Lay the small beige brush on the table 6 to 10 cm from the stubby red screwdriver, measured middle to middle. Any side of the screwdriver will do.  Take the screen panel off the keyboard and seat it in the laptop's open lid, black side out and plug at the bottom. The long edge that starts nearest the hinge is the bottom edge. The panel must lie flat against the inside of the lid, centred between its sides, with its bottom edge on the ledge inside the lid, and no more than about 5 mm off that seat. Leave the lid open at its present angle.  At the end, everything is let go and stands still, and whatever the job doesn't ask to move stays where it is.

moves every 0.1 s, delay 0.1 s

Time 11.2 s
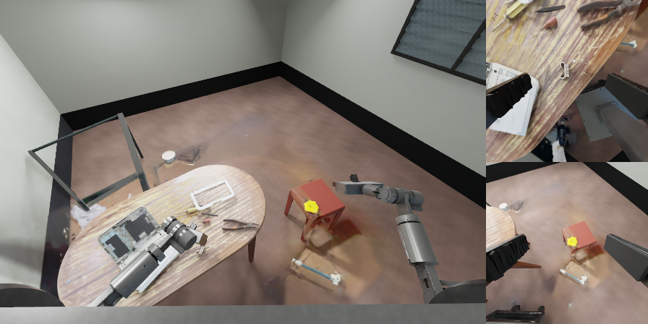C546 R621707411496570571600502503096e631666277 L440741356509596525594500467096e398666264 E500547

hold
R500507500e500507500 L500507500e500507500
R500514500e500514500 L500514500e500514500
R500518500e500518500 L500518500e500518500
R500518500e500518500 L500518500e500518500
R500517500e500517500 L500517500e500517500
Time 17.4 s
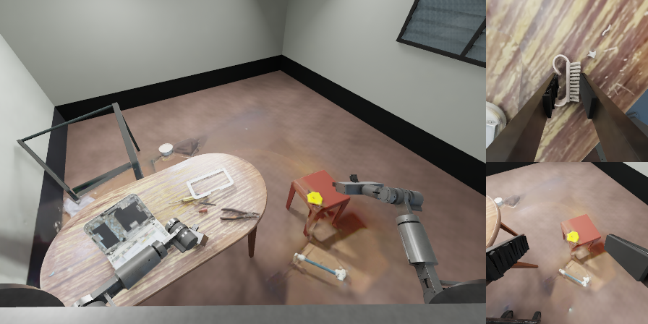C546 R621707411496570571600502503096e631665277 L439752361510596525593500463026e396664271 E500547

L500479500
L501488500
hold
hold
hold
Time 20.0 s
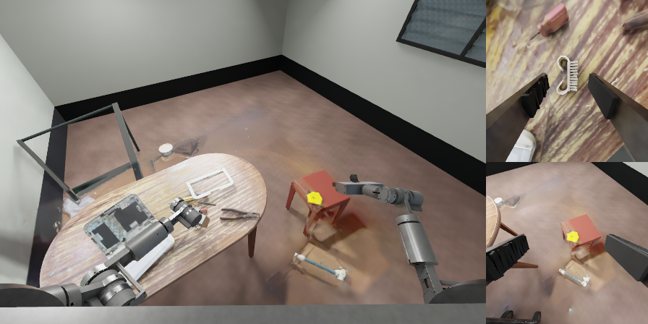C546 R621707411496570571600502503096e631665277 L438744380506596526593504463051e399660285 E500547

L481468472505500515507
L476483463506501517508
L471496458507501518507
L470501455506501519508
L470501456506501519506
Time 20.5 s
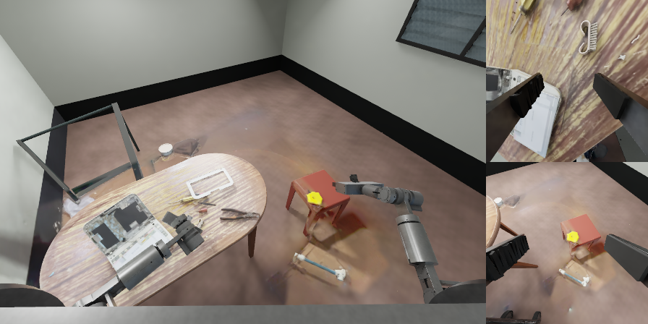C546 R621707411496570571600502503096e631665277 L423735360473589537585540465069e395664267 E500547

L469500456506500519508
L470500456506501519506
L470500456506501519507
L469500456507501520506
L469500456507501520508
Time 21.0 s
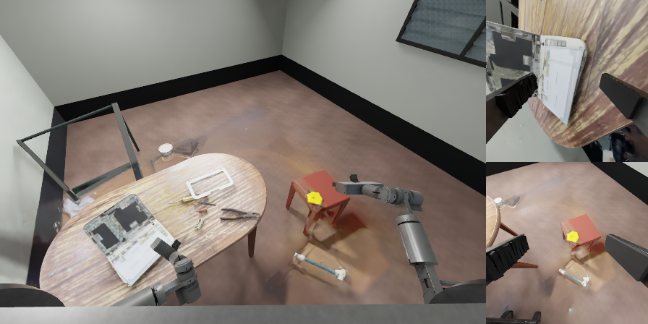C546 R621707411496570571600502503096e631665277 L405734336443567547562573471082e390666250 E500547

L470500456506501519507
L472500461505501517506
L474501465505501516505
L476508478504501512500
L476514490503500509500
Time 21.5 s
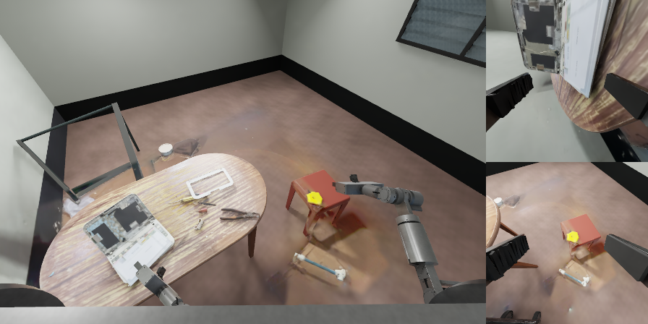C546 R621707411496570571600502503096e631665277 L390735317426541553534591478093e387665241 E500547

L480515498502500506500
L486515504
L490511504501500501500
L493508503
L497504502
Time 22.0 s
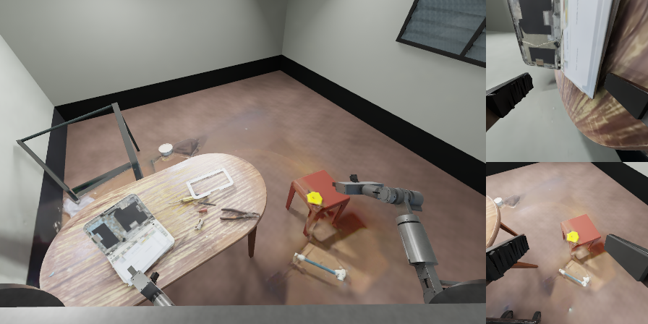C546 R621707411496570571600502503096e631665277 L382742318423534554528594480093e386666243 E500547

hold
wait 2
L500501500
L499502501
L499502501
L499502501
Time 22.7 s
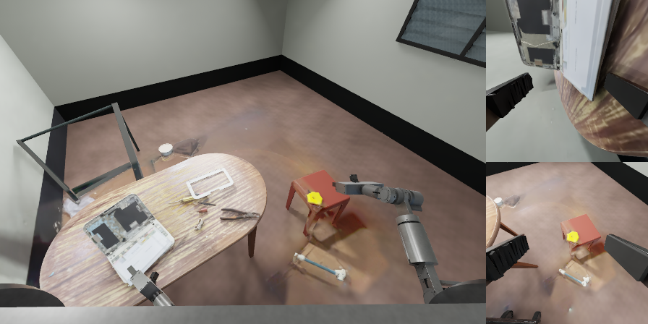C546 R621707411496570571600502503096e631665277 L381742318424535554528594480093e386666244 E500547

L498502501
L498502501
L499502501500501500500
L499501502
L498501501
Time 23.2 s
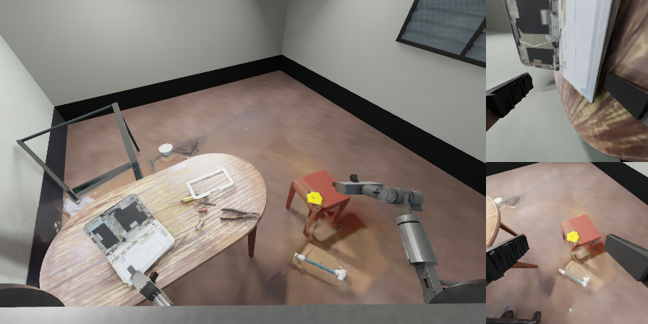C546 R621707411496570571600502503096e631665277 L380743319424535555528594480093e386666244 E500547

L498502501
L499502501
L499502501
L499501501
L499501501
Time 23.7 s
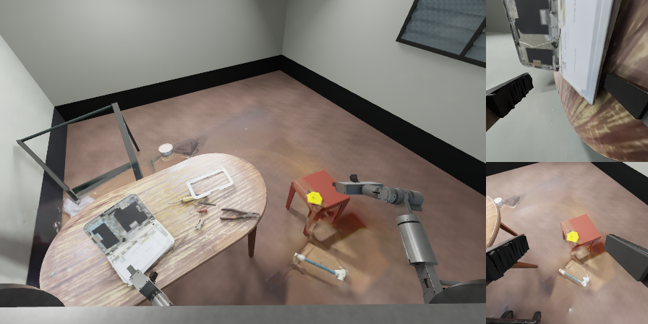C546 R621707411496570571600502503096e631665277 L380743319424534555528594480093e386666244 E500547

L500503500
L500503500
L500502500
L500503500
L501503500
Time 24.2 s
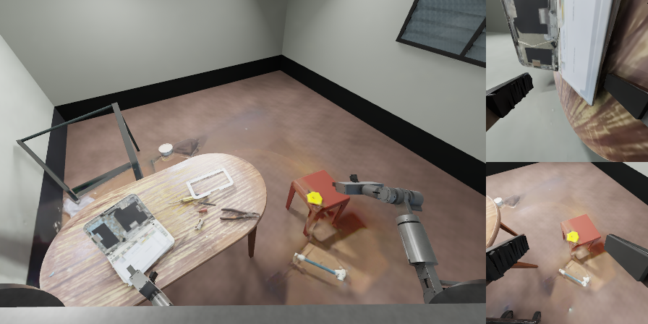C546 R621707411496570571600502503096e631665277 L379745319424534555528594480093e386666245 E500547

L501502501
L500500500
hold
hold
hold
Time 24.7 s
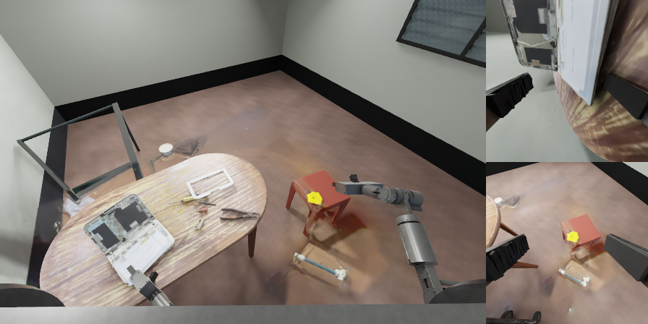C546 R621707411496570571600502503096e631665277 L379745319424534555528594480093e386666245 E500547

L499501501
L498500502500501501500
L496500504
L494501505
L494500505
L495500505
L496501503
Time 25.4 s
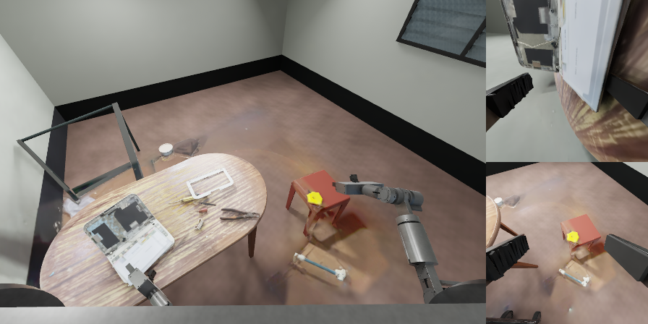C546 R621707411496570571600502503096e631665277 L377745322424534556527594480093e384666245 E500547

L498501502
L500499501500500500486
L500498500500500500486
L500498499500500500479
L501498499500500500483
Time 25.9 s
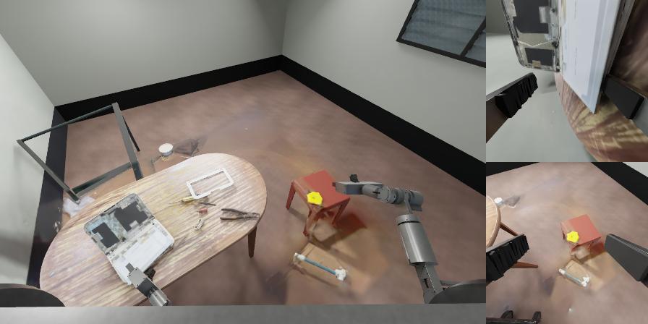C546 R621707411496570571600502503096e631665277 L376744322424534556527594480069e383666245 E500547

L501499499500500500479
L501499499500500500483
L501498500500500500478
L501498500499500500483
L501498499499500500479
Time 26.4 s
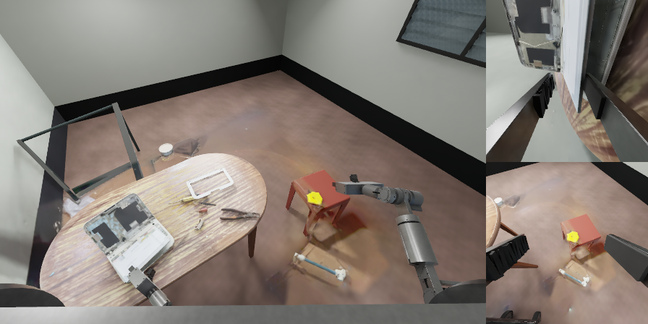C546 R621707411496570571600502503096e631665277 L377743322424534555527594480033e383666245 E500547

L501498499500500500483
L501499499500500500478
L501499499500500500483
hold
hold
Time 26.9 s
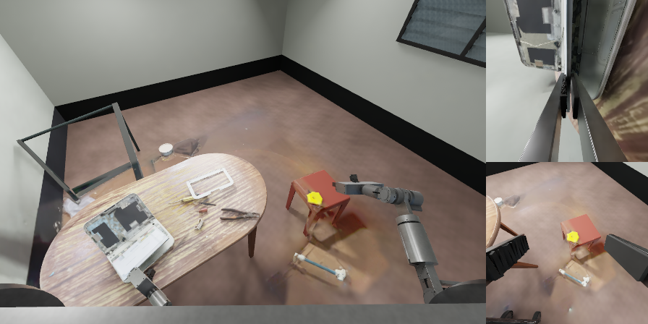C546 R621707411496570571600502503096e631665277 L377742321424534555528594480005e382666244 E500547

L500496500
L500491500
L500487500
L500485500
L499487500
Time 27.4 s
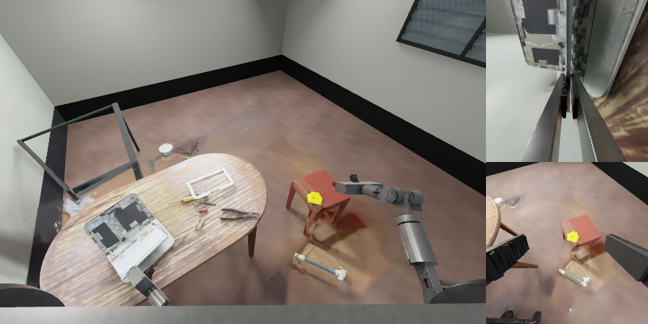C546 R621707411496570571600502503096e631665277 L378736321424534555528594479005e380666242 E500547

L499489500
L500494500
hold
hold
hold
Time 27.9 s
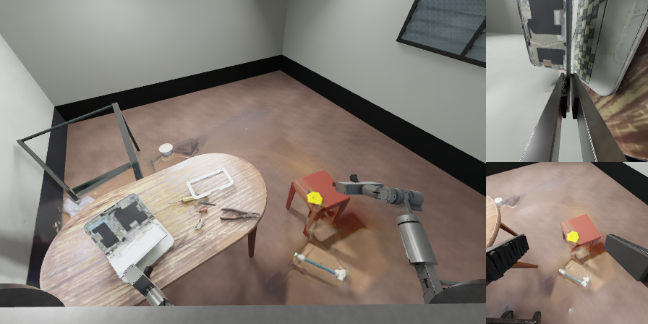C546 R621707411496570571600502503096e631665277 L377733321424534555528594480005e376666241 E500547

L499497501498500498496
L497494503497500496496
L494491504495500494496
L493488505493500492496
L490484508491501490496
L488481510490501488496
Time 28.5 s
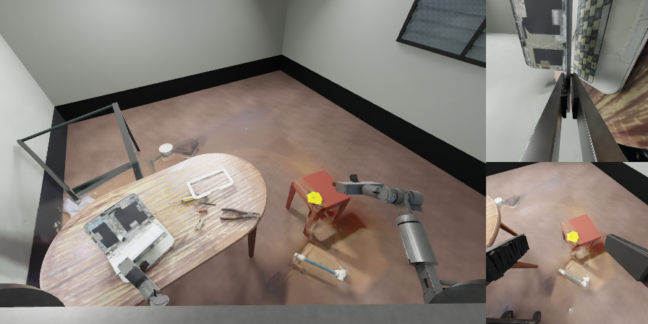C546 R621707411496570571600502503096e631665277 L374727324431551551540586468005e368665238 E500547

L486481512490500487496
L486482513489500487496
L485483514489500487496
L484484515490501487496
L484485516490501487496
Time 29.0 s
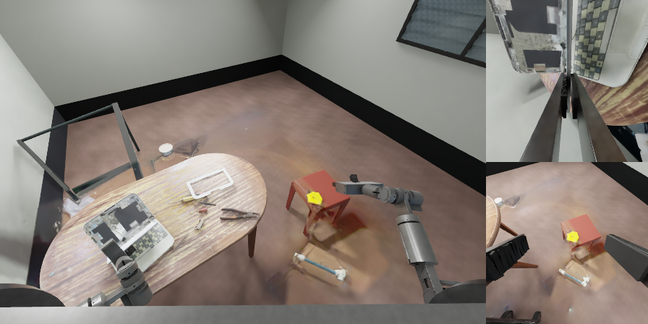C546 R621707411496570571600502503096e631665277 L366717331448576537559564451005e357664240 E500547

L484486516489500487496
L483487517490500487496
L482488518490500487496
L481490519490501487496
L481491520490501487496
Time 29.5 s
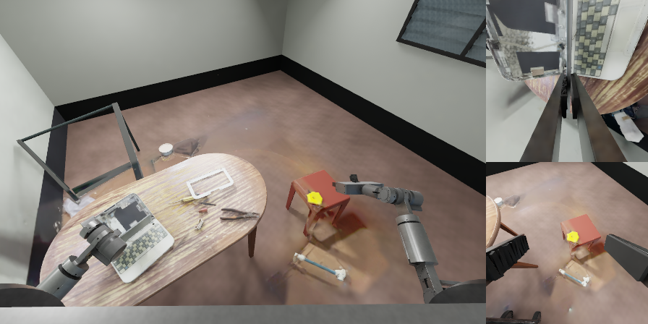C546 R621707411496570571600502503096e631665277 L357711339470594519571535439005e351664254 E500547

L481492520489500488496e495498538
L481493521490500488496e495496540
L482496521490500487496
L481497521490500487496
L481498521490500487496
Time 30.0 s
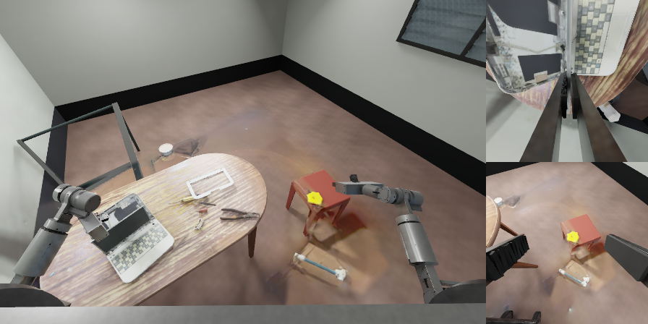C546 R621707411496570571600502503096e631665277 L347709349495600498575503434005e345660275 E500547

L480500520489500487496
L480502520489500487496
L481502520490500488496
L484503518491501489496
L485504516492500490496
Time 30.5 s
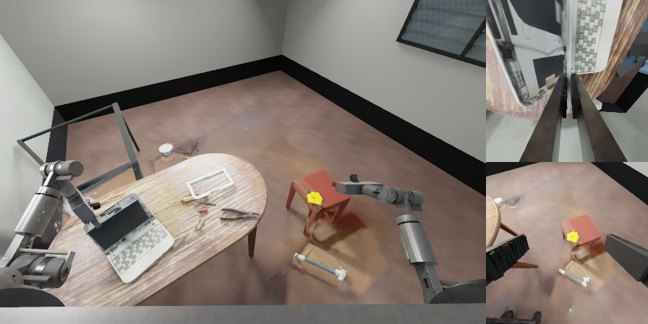C546 R621707411496570571600502503096e631665277 L337711358519596478571471436005e339650297 E500547

L488504513493500492496
L491503511494500493496
L494502508496500495496
L496501506497500497496
L498501503
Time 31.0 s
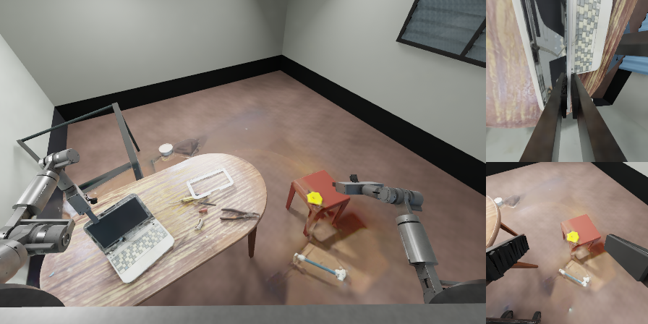C546 R621707411496570571600502503096e631665277 L332712363530590468567457439005e337640311 E500547

hold
hold
hold
L500501500501500499496
L500502500
L500503499
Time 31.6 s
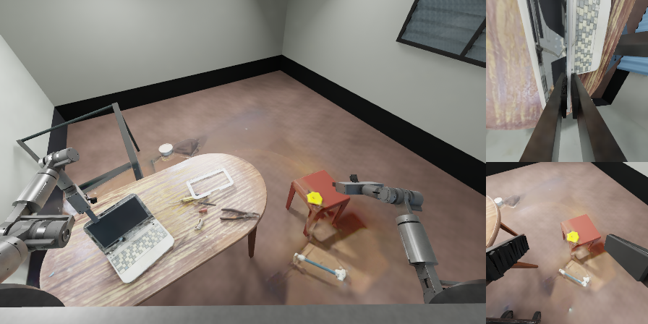C546 R621707411496570571600502503096e631665277 L332713364530590468566456439005e337638313 E500547

L500503499500500498496
L500503499
hold
L500502501
L499502501
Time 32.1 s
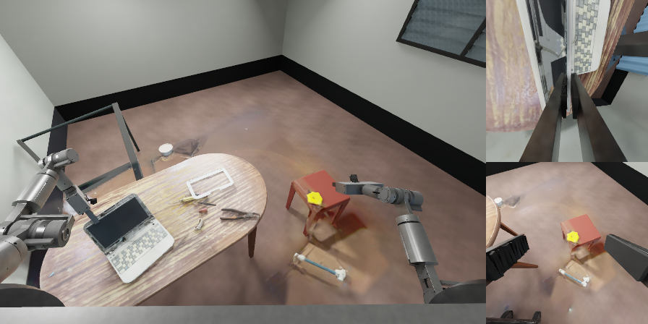C546 R621707411496570571600502503096e631665277 L332714363532589468566455439005e337638313 E500547

L499502501
L499502502
L498502502
L499502501
L499502501
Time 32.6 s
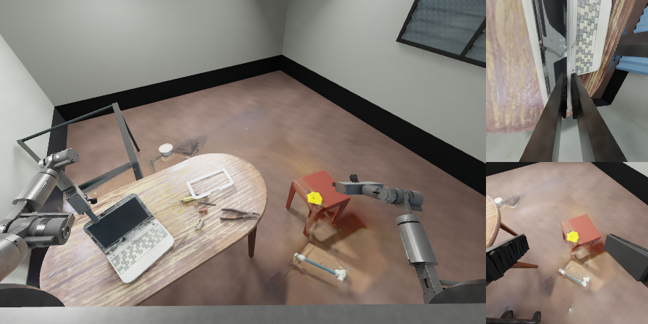C546 R621707411496570571600502503096e631665277 L331714364532589468566455439005e337637315 E500547

L499502501
L499502501
L498502502
L498502502
L500500500
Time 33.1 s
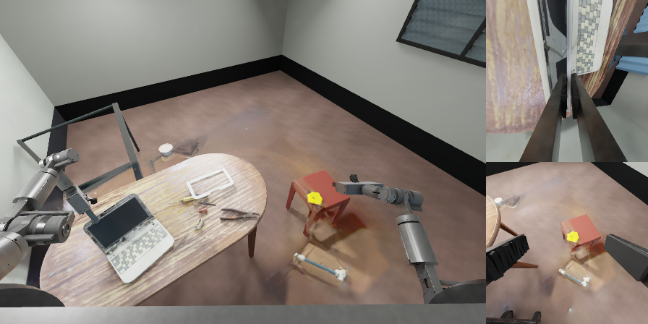C546 R621707411496570571600502503096e631665277 L330715364532589468566455440005e337636315 E500547

L500500500
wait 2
L500502500
L501502499499499500496
L500500500500500500496
L500500500
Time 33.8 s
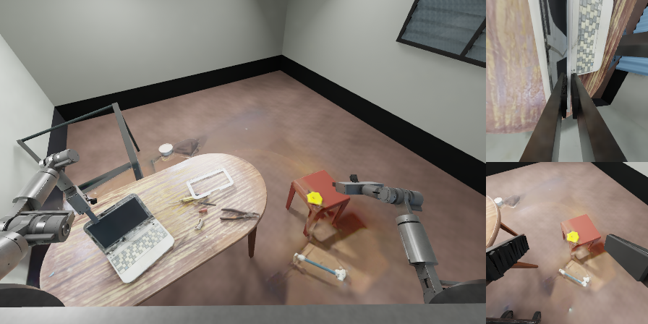C546 R621707411496570571600502503096e631665277 L330715364532589468566455440005e337636316 E500547

hold
hold
L501502499499499500496
L501502499
L501502499
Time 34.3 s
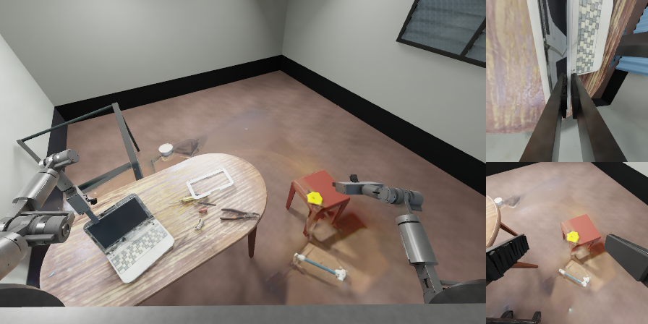C546 R621707411496570571600502503096e631665277 L331715364532589468566455440005e337636315 E500547

L501502499
L501502499
L500500500
L500500500
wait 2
L500500499500500500514
L501500499500500500506
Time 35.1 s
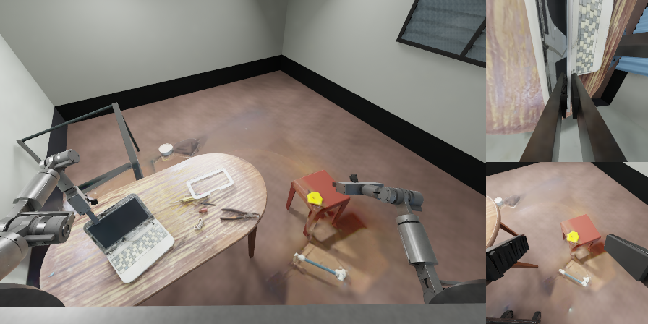C546 R621707411496570571600502503096e631665277 L331716364532589468566455440013e337636315 E500547

L500499500
L499496502
L498494503
L497493502
L497491503
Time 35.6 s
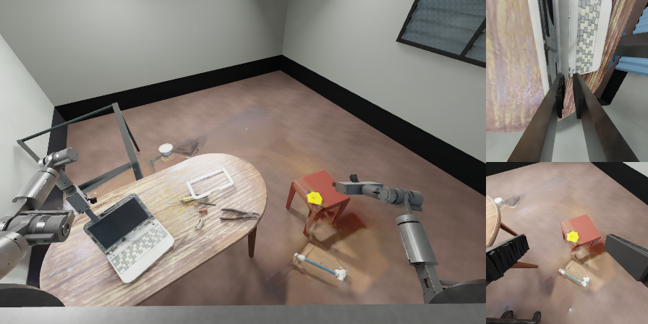C546 R621707411496570571600502503096e631665277 L330713364532589468566454440011e337637315 E500547

L496489505
L503482498503500504507
L511477490507500507507
L513479486508500507510
L513478486507500508508
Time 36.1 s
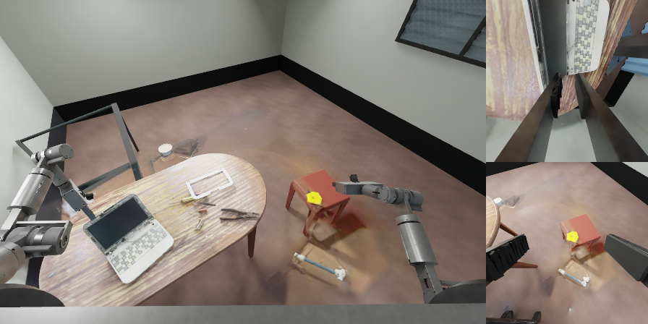C546 R621707411496570571600502503096e631665277 L333702363525594475570465437023e336643307 E500547

L510483489505501506506
L508488492504501504500
L504494496502500502500
hold
hold
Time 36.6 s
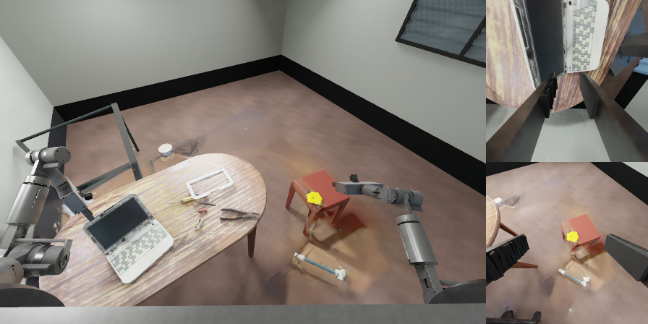C546 R621707411496570571600502503096e631665277 L336697359518597481571474435029e338648300 E500547

hold
hold
hold
hold
hold
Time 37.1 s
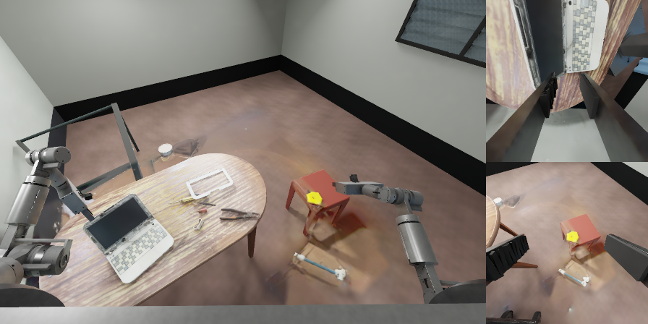C546 R621707411496570571600502503096e631665277 L336697359518597481571474435029e338648300 E500547

hold
hold
hold
hold
hold
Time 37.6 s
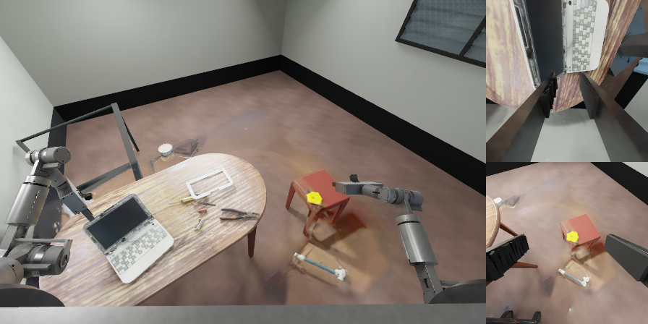C546 R621707411496570571600502503096e631665277 L336697359518597481571474435029e338648300 E500547

hold
hold
hold
hold
hold
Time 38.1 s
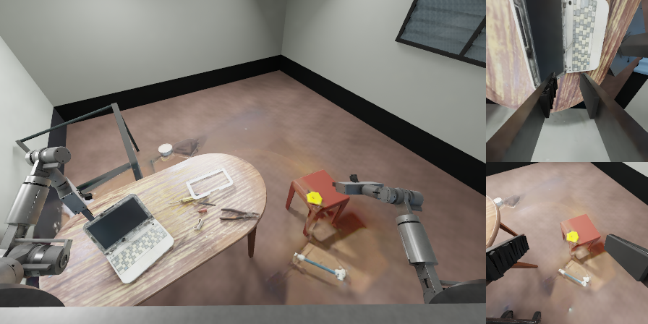C546 R621707411496570571600502503096e631665277 L336697359518597481571474435029e338648300 E500547

done
